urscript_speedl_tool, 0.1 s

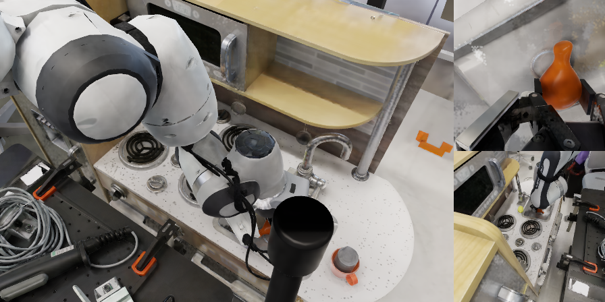R 115 846 460, 18 98 6, -46 3 89, 43. Camera 812, 0 77 63, 100 0 0

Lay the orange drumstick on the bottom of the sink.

speedl(in_tool([0.002, 0.002, 0.028, 0.00, 0.00, 0.00]), a=5)
rq_move(245)
